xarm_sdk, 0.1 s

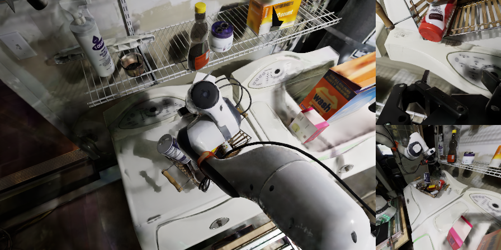R 618 -37 238, 48 -18 -86, -6 97 -24, 84. Camera 196 184 909, 45 -20 -87, -40 -91 0
arm.set_servo_cartesian([617.9, -36.9, 238.4, -164.3, 27.3, -169.1])
arm.set_gripper_position(850)

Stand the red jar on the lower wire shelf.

arm.set_servo_cartesian([593.2, -89.5, 198.8, -179.4, 26.9, -184.8])
